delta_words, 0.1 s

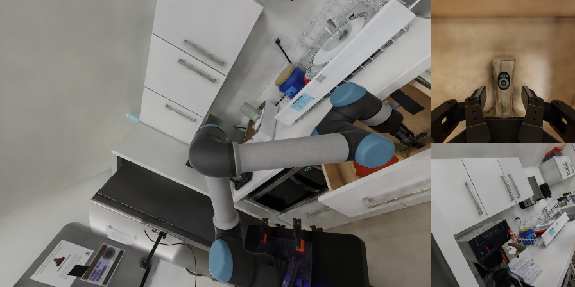R 160 632 506, 0 100 0, -45 0 -89, 49. Camera 500, -29 15 95, 47 88 0

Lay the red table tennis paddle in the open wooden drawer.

R up 6 open 13
